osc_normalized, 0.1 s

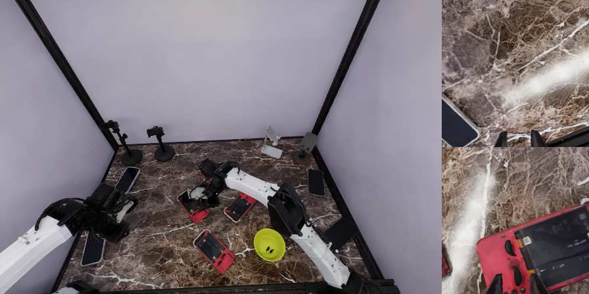R 323 62 41, -21 55 -81, 95 30 -4, 25. L 194 317 132, 15 -7 -99, -43 -90 0, 24. Camera -63 -41 826, 68 0 -73, -3 -100 -3

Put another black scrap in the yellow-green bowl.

[-0.004, -0.004, -0.022, -0.006, 0.001, 0.005, 0.50, 0.000, 0.000, 0.000, 0.000, 0.000, 0.000, 0.48]
